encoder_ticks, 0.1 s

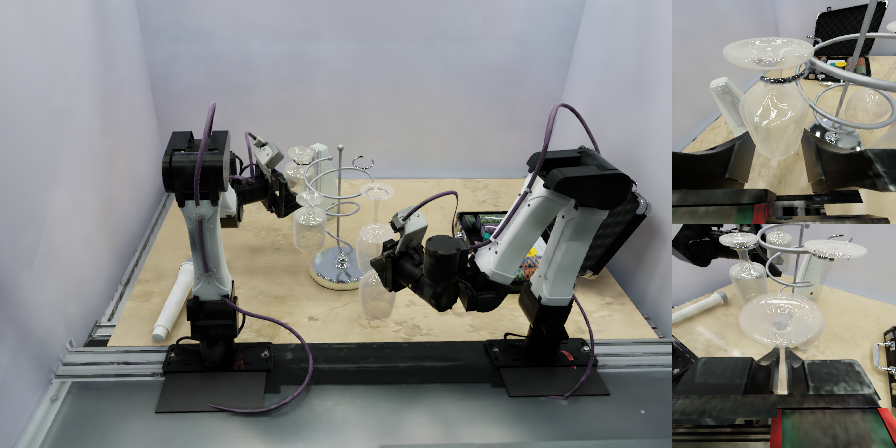R joints 95 84 18 63 63 -1, 127 2 141, 85 53 -3, 53 -85 6, 9. L joints 2 92 33 58 63 10, 366 165 167, 47 -88 -1, -87 -46 -17, 67. Camera -726 118 761, 85 -3 -53, -3 -100 1
3127,3001,2249,2768,2767,2031,9,2070,3094,2420,2713,2770,2166,67

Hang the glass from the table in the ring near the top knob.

3103,2821,2300,2448,2657,2073,0,2064,3118,2419,2732,2770,2167,58
